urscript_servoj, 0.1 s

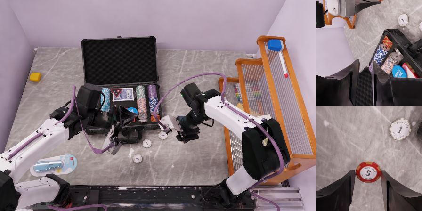R joints 26 92 61 -57 -28 -84, 224 -141 74, -17 43 -89, 94 35 -1, 38. L joints -29 69 47 -24 49 111, 236 51 196, 4 -89 -46, -30 43 -85, 19. Camera -166 1 953, 52 -5 -86, -1 -100 5
servoj([0.4610, 1.5988, 1.0571, -0.9915, -0.4863, -1.4611]) # right
rq_move(141) # right
servoj([-0.5101, 1.2045, 0.8204, -0.4241, 0.8520, 1.9426]) # left
rq_move(199) # left

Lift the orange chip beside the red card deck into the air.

servoj([0.4846, 1.6766, 1.2496, -1.1239, -0.6471, -1.3970]) # right
rq_move(179) # right
rq_move(195) # left
